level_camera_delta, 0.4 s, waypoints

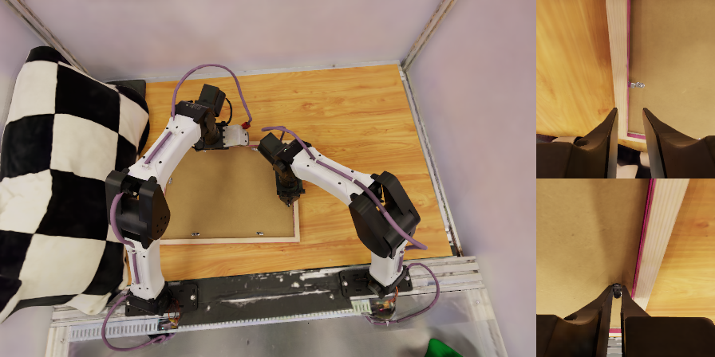R 55 820 204, 1 100 -3, 100 0 6, 7. L -210 784 380, -2 98 20, 4 20 -98, 22. Camera 844, -1 95 32, 100 1 0

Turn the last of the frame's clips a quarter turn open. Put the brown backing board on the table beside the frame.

R499507502502501499493 L500503501500495499501
